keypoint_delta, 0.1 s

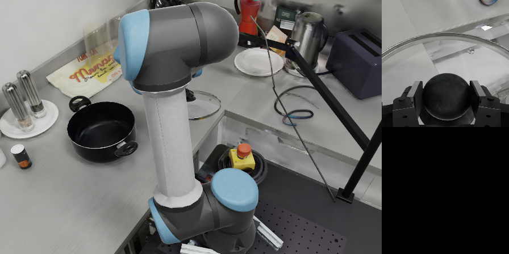R -17 791 968, 66 72 20, 51 -24 -83, 43. Camera 981, 0 71 71, 100 0 0

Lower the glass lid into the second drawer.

R596535529537487405489498472
